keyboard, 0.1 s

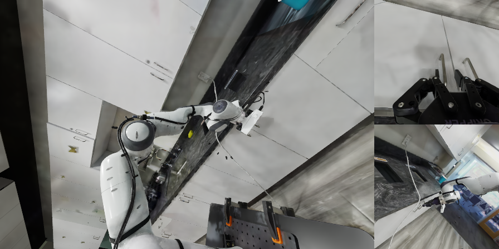R -102 513 682, -6 89 46, -99 0 -14, 40. Camera 406, -39 21 90, 47 89 0

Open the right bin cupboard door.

> x40
